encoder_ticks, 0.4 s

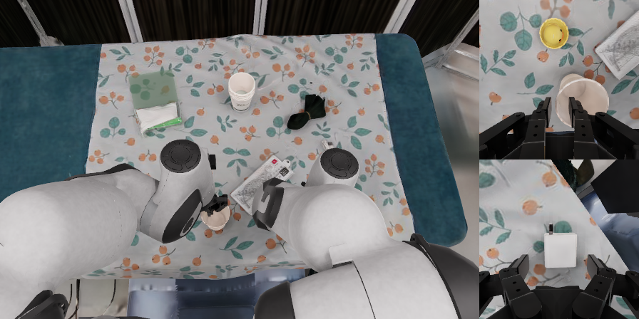R joints -53 -13 64 -171 32 158 59, 287 -247 64, -7 -2 -100, -83 56 5, 72. L joints -22 -4 -16 -161 -11 158 -74, 303 22 97, -2 -5 -100, 4 -100 5, 23. Camera 30 -48 1080, 38 -2 -92, -1 -100 2
1450,1903,2775,99,2414,3850,2717,72,1802,2005,1868,221,1928,3841,1201,23

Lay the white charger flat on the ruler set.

1356,2130,2628,110,1775,3963,3207,72,1801,1911,1877,221,1911,3747,1220,23
